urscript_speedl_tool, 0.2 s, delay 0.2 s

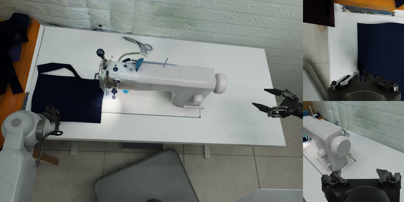R 517 668 307, -58 59 56, 72 4 70, 89. L -238 853 237, 1 94 35, 1 -35 94, 9. Camera 865, 14 92 37, 99 -15 0

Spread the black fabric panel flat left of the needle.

speedl(in_tool([0.000, 0.000, 0.000, 0.00, 0.00, 0.00]), a=5) # right
rq_move(0) # right
speedl(in_tool([0.037, 0.036, -0.054, 0.69, 0.03, -0.04]), a=5) # left
rq_move(255) # left
